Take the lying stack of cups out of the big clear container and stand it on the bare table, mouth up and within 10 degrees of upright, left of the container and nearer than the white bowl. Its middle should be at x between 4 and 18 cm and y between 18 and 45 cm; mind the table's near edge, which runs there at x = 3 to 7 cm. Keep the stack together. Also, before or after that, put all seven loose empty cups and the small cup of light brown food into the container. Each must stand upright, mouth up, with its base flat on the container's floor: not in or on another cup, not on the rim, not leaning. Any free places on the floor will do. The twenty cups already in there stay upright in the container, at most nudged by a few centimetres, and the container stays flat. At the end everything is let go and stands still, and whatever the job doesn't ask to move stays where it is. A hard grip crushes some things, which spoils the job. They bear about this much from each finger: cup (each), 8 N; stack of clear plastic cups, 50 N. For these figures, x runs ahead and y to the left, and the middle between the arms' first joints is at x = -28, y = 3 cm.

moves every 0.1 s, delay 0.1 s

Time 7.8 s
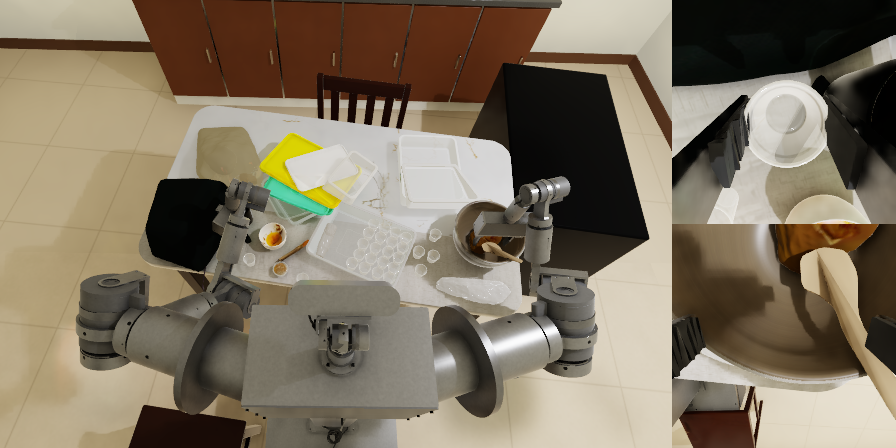C561 R640807398501600500600499498096e667791355 L410827426475596512543500590040e420797350

hold
hold
L510496499500504500500
L521493497500509500500
L534489495500517500500
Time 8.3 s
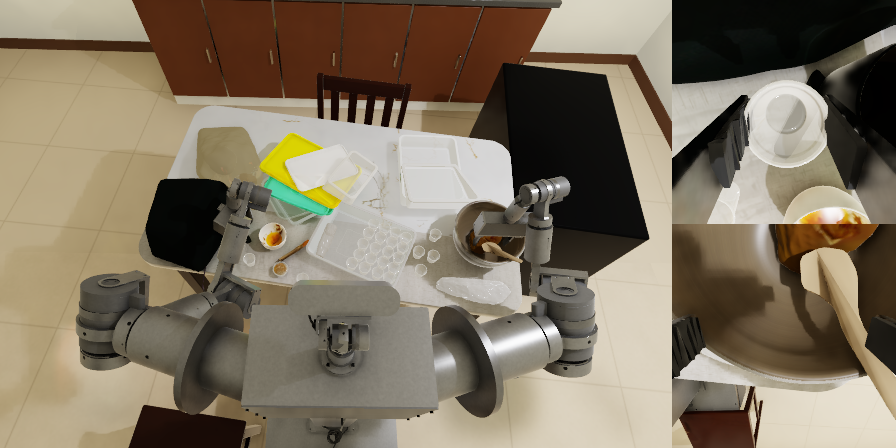C561 R640807398501600500600499498096e667791355 L413825426475596513547500588040e421796350

L544486494500523500500
L547489493500527500500e504500494
L548493493500530500500e499502495
L544497494500531500500
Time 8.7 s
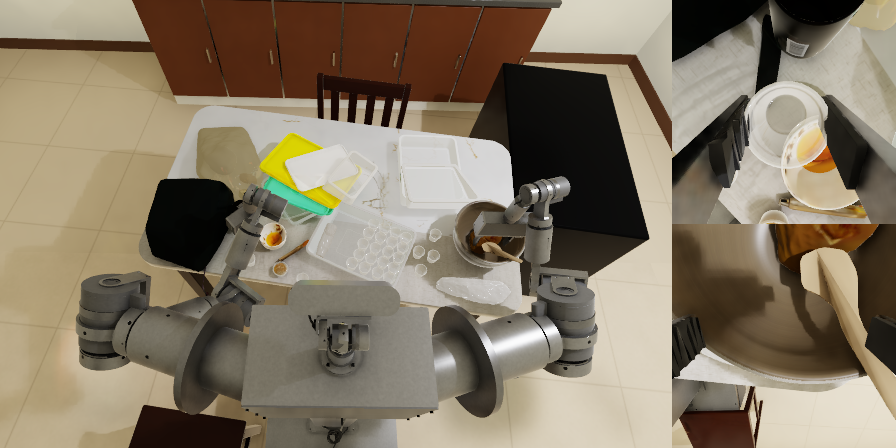C561 R640807398501600500600499498096e667791355 L432821423482596521576500565040e424796347

L542499494500530500500
L540500494500530500500
L539500494500531500500e493502501
L537500494500530500500e490501505
